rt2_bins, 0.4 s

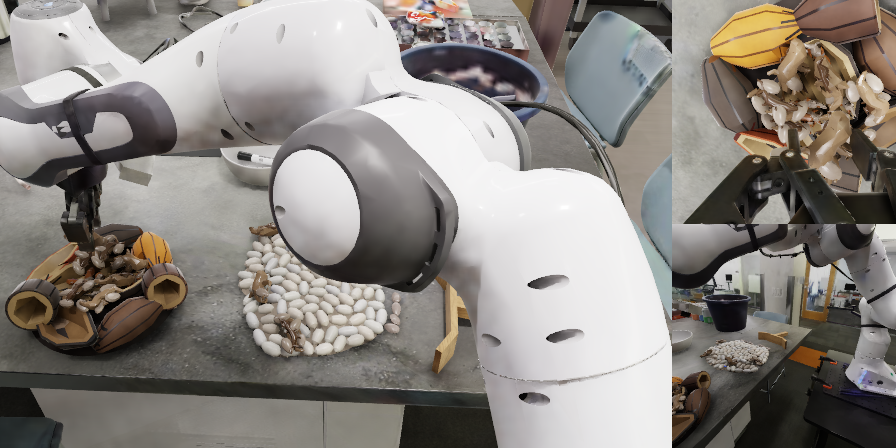R 527 548 140, 7 14 -99, -99 -11 -9, 44. Camera -124 199 717, 76 -1 -65, 0 -100 1

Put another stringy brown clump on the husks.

0 124 149 112 127 122 147 126
